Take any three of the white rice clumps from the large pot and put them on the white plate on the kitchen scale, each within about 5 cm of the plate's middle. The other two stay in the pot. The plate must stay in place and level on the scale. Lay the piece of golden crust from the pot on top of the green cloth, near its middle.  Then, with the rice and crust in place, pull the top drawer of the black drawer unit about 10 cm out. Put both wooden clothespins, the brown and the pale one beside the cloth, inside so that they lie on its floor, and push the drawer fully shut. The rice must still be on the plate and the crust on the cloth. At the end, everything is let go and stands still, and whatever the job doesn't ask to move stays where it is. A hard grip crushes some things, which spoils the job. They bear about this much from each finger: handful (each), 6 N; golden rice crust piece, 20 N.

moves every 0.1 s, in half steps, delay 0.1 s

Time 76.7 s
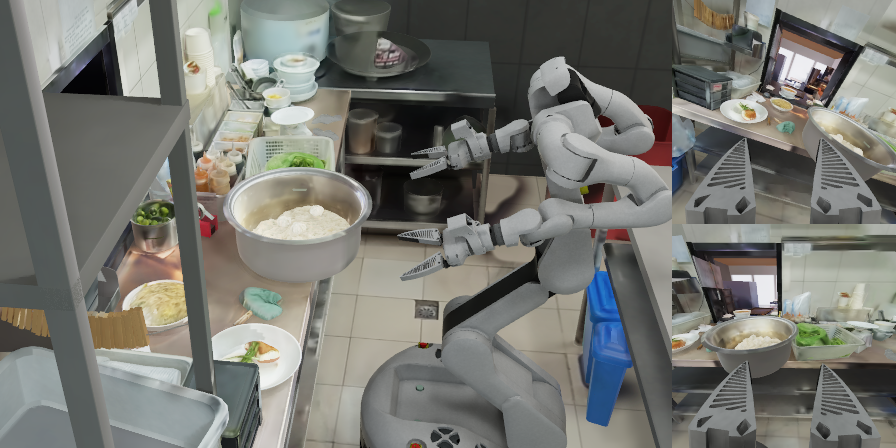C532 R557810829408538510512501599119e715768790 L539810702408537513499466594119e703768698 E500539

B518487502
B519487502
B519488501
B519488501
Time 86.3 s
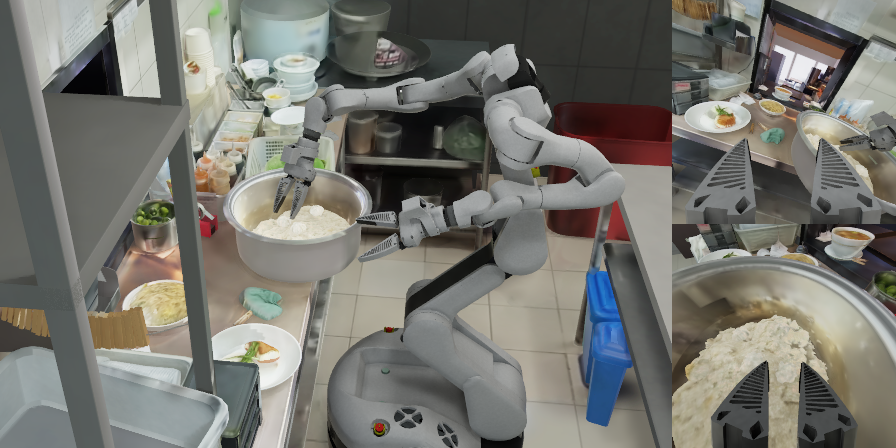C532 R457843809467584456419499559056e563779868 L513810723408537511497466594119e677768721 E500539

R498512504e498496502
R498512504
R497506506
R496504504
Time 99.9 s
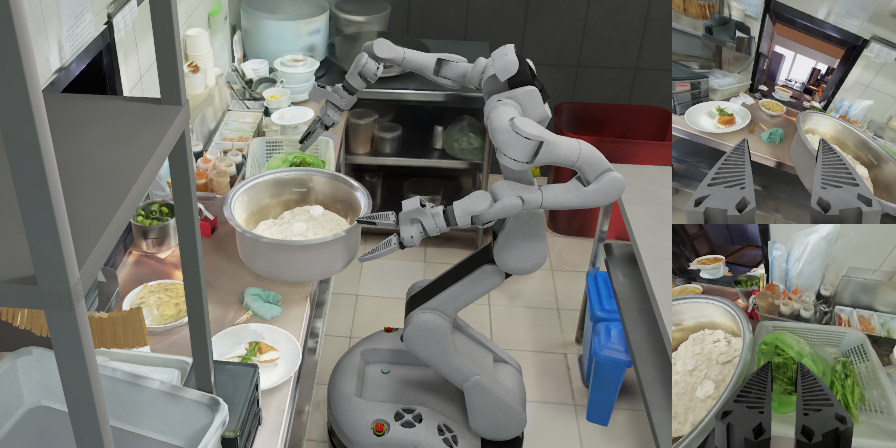C532 R471816873441580495490499600043e590769896 L513810722408537511497466594119e677768721 E500539

R506486435503486492500
R508488431503484492500e463474496
R512494430503486490500e466470500
R505478437503488494500
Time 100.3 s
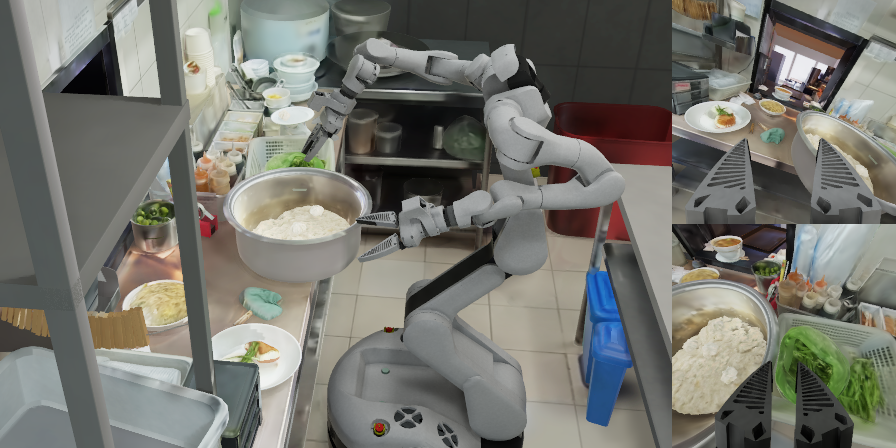C532 R474818859449585491480498598043e583766895 L513810722408537511497466594119e677768721 E500539

R502482435501488494500
R510496432501486492500
R512504432503488492500e467476492
R512512434503488492500e469474494
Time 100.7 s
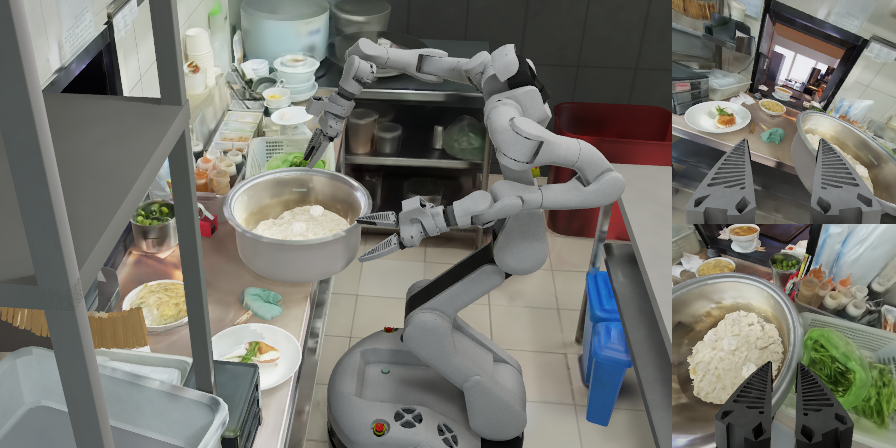C532 R477818845456589489471498596043e575763892 L513810723408537511497466594119e677768721 E500539

R503504441502490496513
R507518441502490496514
R513530440501490494507
R516534444499492492500e481490490
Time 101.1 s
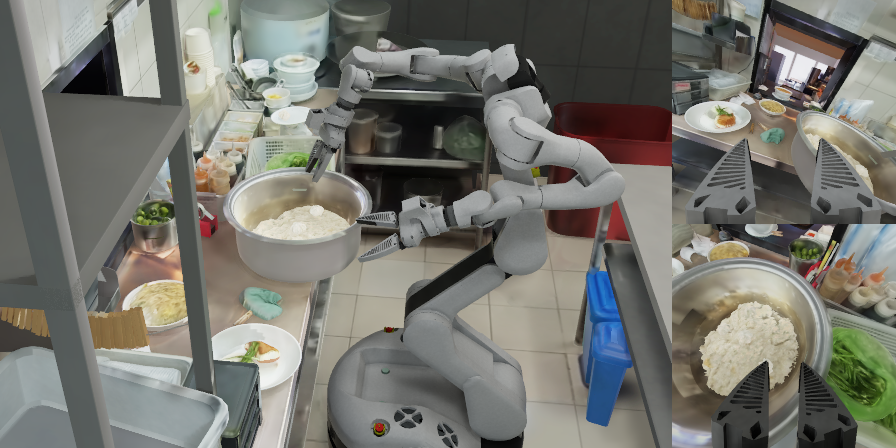C532 R480824832462592487463498593055e569761889 L513810723408537511497466594119e677768721 E500539

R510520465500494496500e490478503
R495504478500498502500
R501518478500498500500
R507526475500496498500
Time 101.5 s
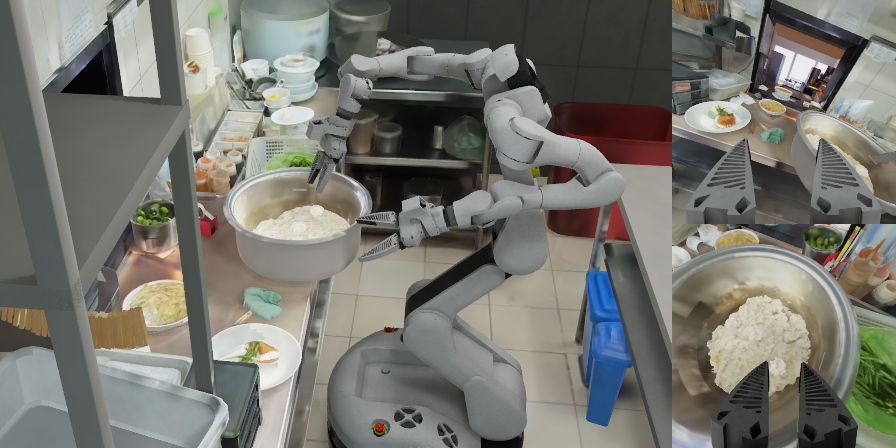C532 R481828826464592486461499592055e567760888 L513810723408537511497466594119e677768721 E500539

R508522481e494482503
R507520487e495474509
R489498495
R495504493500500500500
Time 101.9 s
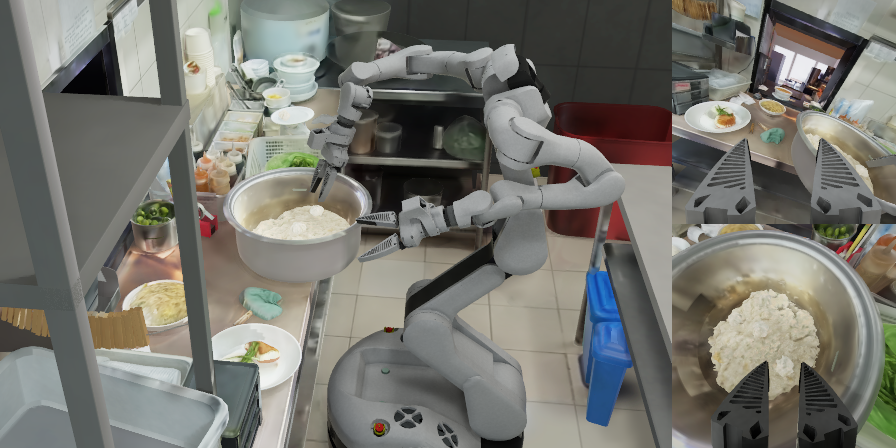C532 R483833823466593486459499591055e567759888 L513810723408537511497466594119e677768721 E500539

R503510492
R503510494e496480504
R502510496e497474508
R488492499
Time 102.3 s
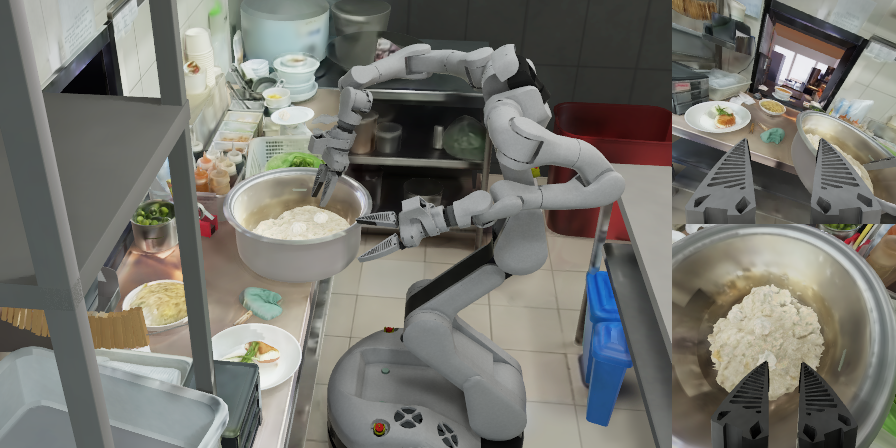C532 R484836822468594486459500591055e567758888 L513810723408537511497466594119e677768721 E500539

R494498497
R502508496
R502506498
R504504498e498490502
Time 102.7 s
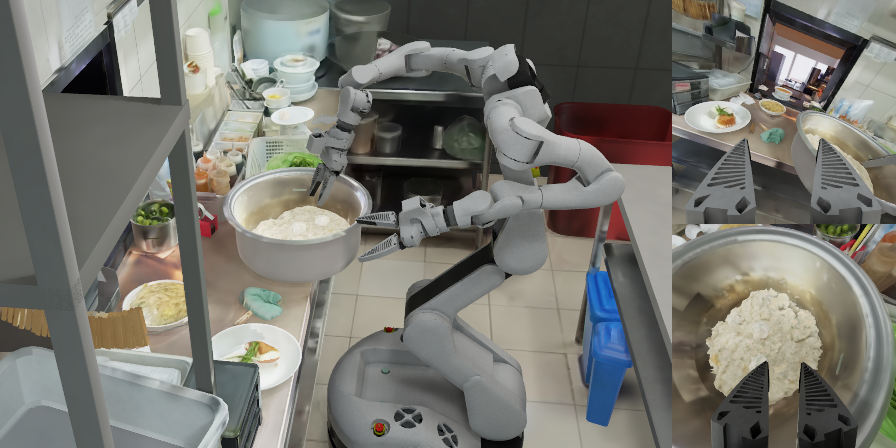C532 R483836821466593486459499591055e566756889 L513810723408537511497466594119e677768721 E500539

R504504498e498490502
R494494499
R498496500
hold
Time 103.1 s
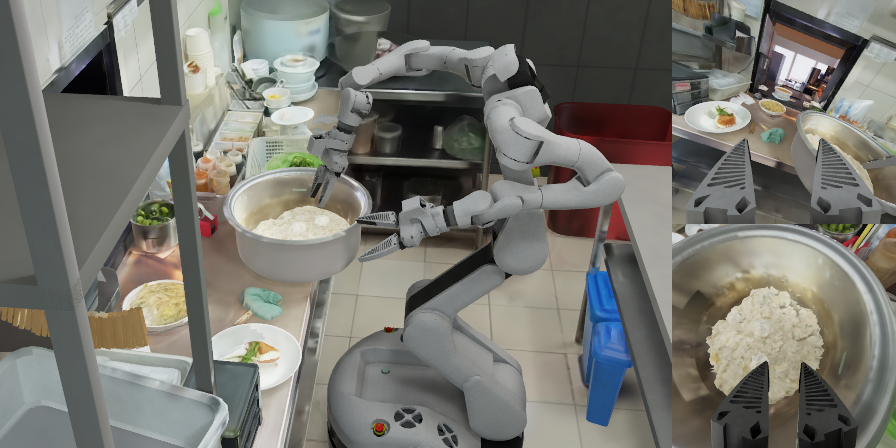C532 R483837821467593486459499591055e566755889 L513810723408537511497466594119e677768721 E500539

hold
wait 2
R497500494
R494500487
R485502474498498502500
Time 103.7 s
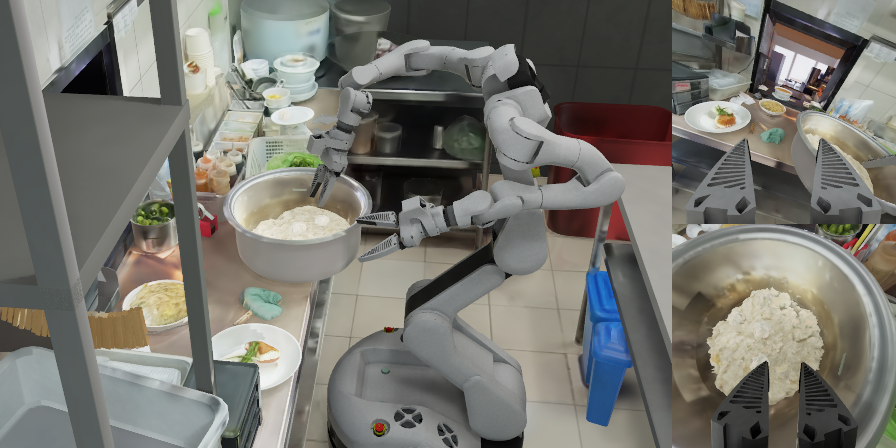C532 R483836820466593486459499591055e566755888 L513810723408537511497466594119e677768721 E500539

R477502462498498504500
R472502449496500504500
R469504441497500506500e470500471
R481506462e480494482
